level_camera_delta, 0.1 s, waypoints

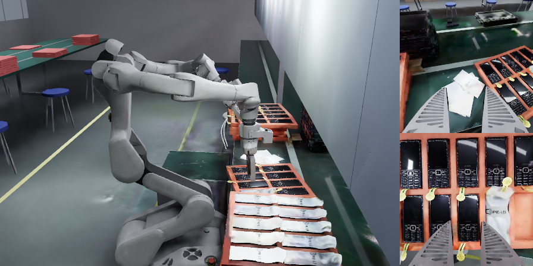R 223 743 1505, 7 100 2, 7 1 -100, 63. L 242 605 1843, 64 74 -21, -32 1 -95, 81. Base. Camera 815, 0 34 94, 100 0 0

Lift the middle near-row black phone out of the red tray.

R512511499500500502501 L500500500500500501501 B499500499
